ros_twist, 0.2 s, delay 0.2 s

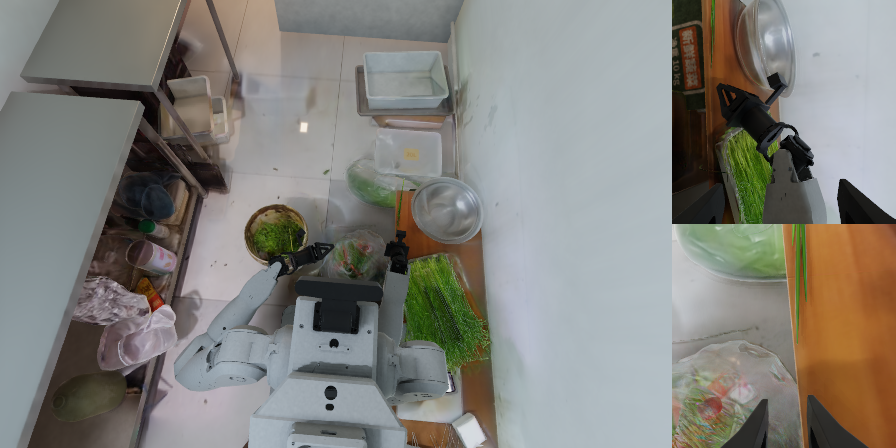R 504 -258 47, 71 -4 -70, -8 -100 -2, 20. L 382 46 288, 47 -84 -28, -6 -34 94, 59. Camera 57 7 1490, 34 1 -94, 8 -100 1

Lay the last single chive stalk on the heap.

right_twist: {linear: {x: 0.016, y: 0.001, z: -0.017}, angular: {x: 0.01, y: 0.00, z: -0.03}}
right_gripper: {position: 0.021}
left_twist: {linear: {x: 0.000, y: 0.000, z: 0.000}, angular: {x: 0.00, y: 0.00, z: 0.00}}
left_gripper: {position: 0.060}
